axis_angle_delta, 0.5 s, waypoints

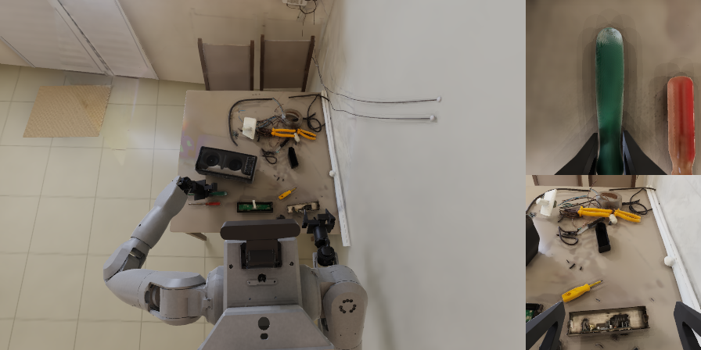R 297 -247 247, 92 1 -40, 1 -100 0, 89. L 451 263 17, 0 -47 -88, -100 -1 0, 19. Camera 72 9 1413, 33 -2 -95, -2 -100 1

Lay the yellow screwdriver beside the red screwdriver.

right position: 0.0 0.0 0.0; rotation: -0.59 -0.47 0.66 0.1
left position: 0.0 -0.1 0.3; rotation: 0.05 -1.00 0.05 0.5; gripper: 3.6
